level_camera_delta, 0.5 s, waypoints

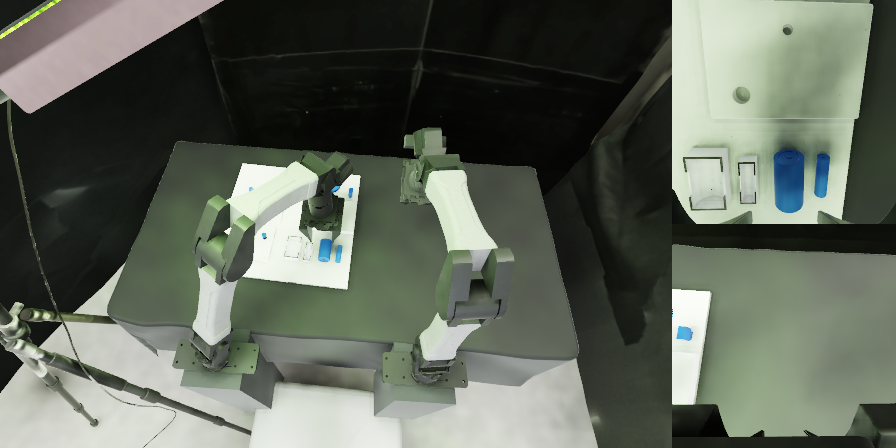R 203 781 537, 3 86 50, 100 0 -6, 32. L -31 849 465, 5 100 8, 99 -4 -11, 54. Camera 932, 1 86 52, 100 -1 0

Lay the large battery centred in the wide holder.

R500500500500500500499 L507533496499498504499
